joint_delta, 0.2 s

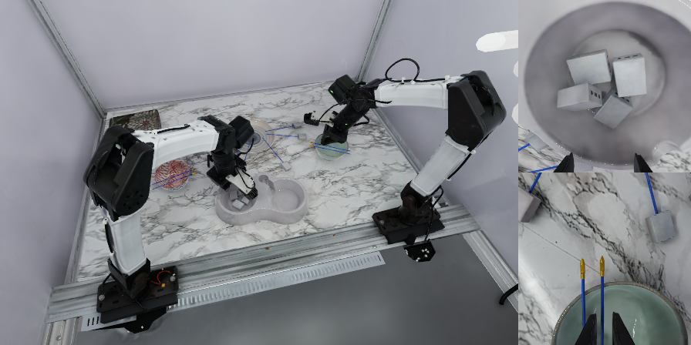R joints 22 91 60 -40 -12 -34, 306 -243 86, 22 30 -93, 84 -54 3, 12. L joints -53 108 81 -57 -1 94, 225 105 73, 8 -6 -100, -54 84 -9, 44. Camera -263 151 768, 58 -16 -80, -27 -96 0

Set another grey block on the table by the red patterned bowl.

R500500500500500500499 L488483481520488609501
